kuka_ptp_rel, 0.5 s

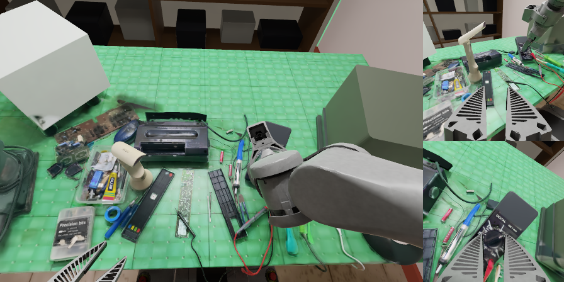R joints 26 -14 -136 -79 147 -27 -48, 692 -144 83, 53 -23 -81, 19 -90 38, 44. L joints 126 34 -31 -145 -36 42 -25, 451 220 119, 76 -46 -45, -52 -85 -1, 45. Camera 416 44 620, 53 -5 -85, -2 -100 5

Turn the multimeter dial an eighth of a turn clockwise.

R: PTP_REL {A1 0.09, A2 -0.13, A3 0.11, A4 0.07, A5 0.09, A6 0.01, A7 0.01}
R: GRIP(31.4)
L: GRIP(45.8)
